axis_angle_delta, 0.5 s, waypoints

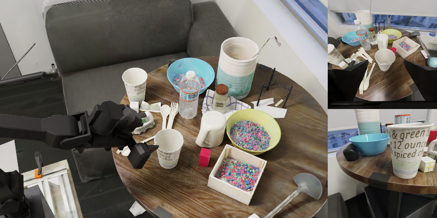R 401 -22 180, 84 9 -54, 11 -99 0, 86. Camera 202 -591 989, 26 60 -76, 92 -40 0

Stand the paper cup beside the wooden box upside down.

position: 2.8 0.0 -10.0; rotation: 0.09 -0.98 0.17 10.8
